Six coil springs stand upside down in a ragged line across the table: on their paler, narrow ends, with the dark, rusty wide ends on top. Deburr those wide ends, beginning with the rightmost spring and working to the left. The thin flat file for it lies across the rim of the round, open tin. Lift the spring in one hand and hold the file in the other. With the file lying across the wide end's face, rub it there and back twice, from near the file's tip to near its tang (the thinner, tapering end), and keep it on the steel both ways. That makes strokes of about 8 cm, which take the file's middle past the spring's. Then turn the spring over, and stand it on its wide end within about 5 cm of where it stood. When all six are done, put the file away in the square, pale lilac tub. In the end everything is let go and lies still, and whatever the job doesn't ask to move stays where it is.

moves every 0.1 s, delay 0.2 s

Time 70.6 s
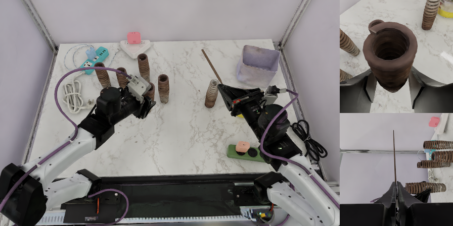C560 R541658366466496594500600504003 L481686373564531570570515430048

R523502507497507501498 L489555465488530543490
R508500502 L488554462488531543490
L487552461488531543490
R499498499 L486551460488531543490
R499498499 L483549461488530544490
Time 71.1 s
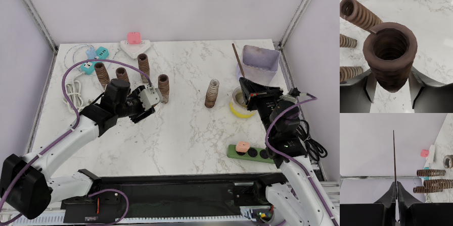C560 R557660372486499599501600501003 L478696368560561552537536414048

R499498499 L479548462489529545490
R500497499 L475546462489529546490
R500496500 L472544461489528546490
R500494500 L470543461489528547490
R500493500 L468540462489527547490
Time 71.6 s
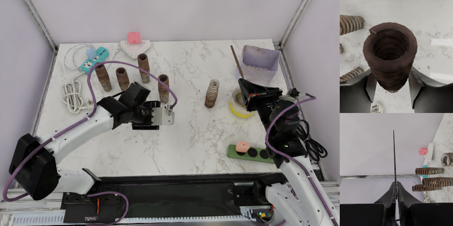C560 R556661372484501599501600499003 L478708361541585532492538408048

R500493500 L465539463489527548490
R500496500 L462536464489527549490
L461530467490523544490
L462523470490520540490
L463514475491513531490
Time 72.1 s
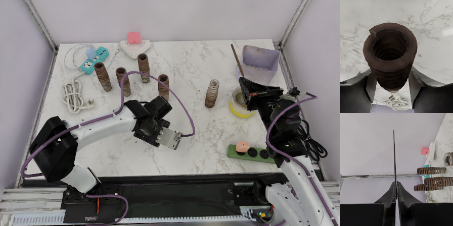C560 R556660372484500599500600500003 L476720353510597521453524415048

L465508479492509525490
L466505480492506521490
L467504480492505519490
L468505479491504518490
L469505479491504518490
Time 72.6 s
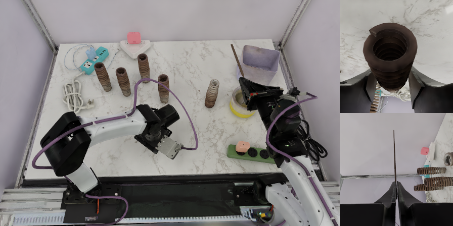C560 R556660372484500599500600500003 L474723352498598521441516421048

L470505479491503517490
L472505481492502515490
L475503483493501513490
L479502486494501510490
L482502488494500508490
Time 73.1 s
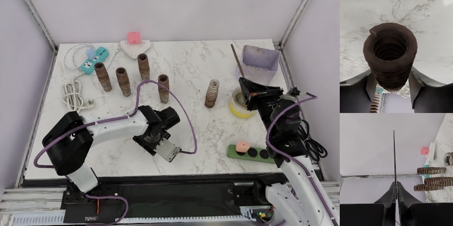C560 R556660372484500599500600500003 L472724350491598519438510422048

L485502490495500506490
L489502492496500505490
L493503494497500503490
L496502496
L498502499
